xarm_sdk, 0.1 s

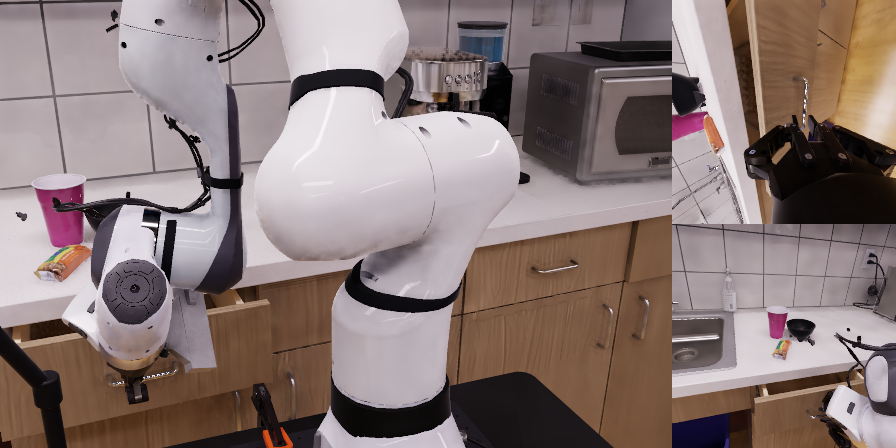R 426 230 92, 70 3 -71, -71 -3 -70, 25. Camera -532 246 666, 88 -32 -35, -34 -94 0
arm.set_servo_cartesian([426.3, 229.6, 91.6, -135.3, 0.0, -87.7])
arm.set_gripper_position(243)

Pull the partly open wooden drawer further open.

arm.set_servo_cartesian([419.6, 222.8, 90.4, -136.2, -0.3, -87.3])
arm.set_gripper_position(247)
